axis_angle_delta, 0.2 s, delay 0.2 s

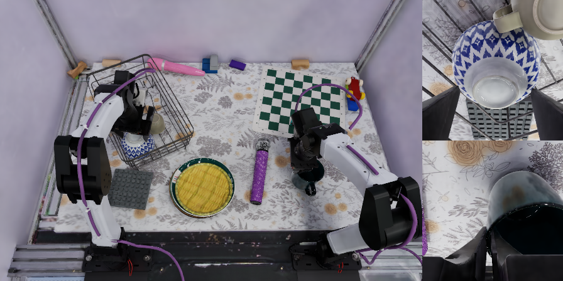R 256 -238 78, 25 -1 -97, -2 -100 0, 6. L 375 286 89, 25 -2 -97, -15 -99 -1, 78. Camera -161 46 979, 50 -1 -87, -1 -100 1

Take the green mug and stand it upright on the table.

right position: -0.1 0.1 0.0; rotation: 0.99 -0.09 0.11 0.2; gripper: 1.9
left position: 0.0 0.0 0.0; rotation: -0.95 -0.21 -0.25 0.1; gripper: 3.7
